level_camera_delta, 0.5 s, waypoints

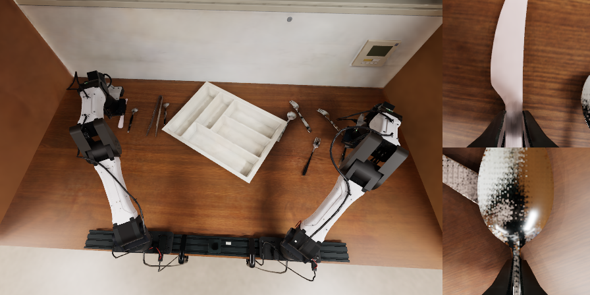R 538 805 420, 5 99 12, 89 1 -46, 6. L -466 805 592, -2 96 29, 100 1 4, 13. Camera 819, 0 89 45, 100 0 0

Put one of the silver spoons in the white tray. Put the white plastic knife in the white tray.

R499420504498499500494 L506447498500500499487
